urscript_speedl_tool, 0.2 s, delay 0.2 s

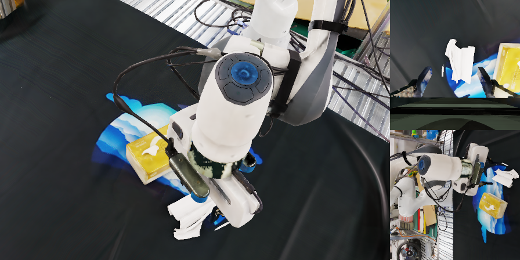R 100 637 324, 0 100 0, -59 0 81, 80. Camera 765, 12 79 60, 99 -14 0

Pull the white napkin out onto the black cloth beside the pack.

speedl(in_tool([-0.001, 0.002, 0.001, 0.00, 0.01, 0.01]), a=5)
rq_move(0)
